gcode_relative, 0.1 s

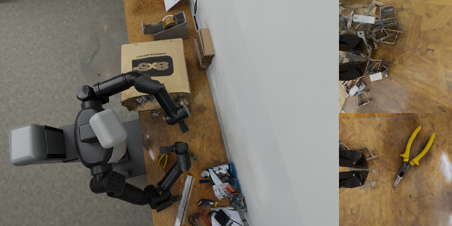R 409 -154 57, 0 0 -100, 10 99 0, 2. L 433 101 89, -5 23 -97, -97 -25 -1, 13. Camera 335 -191 1377, 6 24 -97, 97 -26 0

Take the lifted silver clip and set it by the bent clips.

T1 G91 G1 X0.2 Y0.4 Z0.3 A0.0 B0.0 C0.0 S0.0
T2 G91 G1 X1.2 Y-0.4 Z0.6 A-0.2 B-0.1 C0.1 S12.0
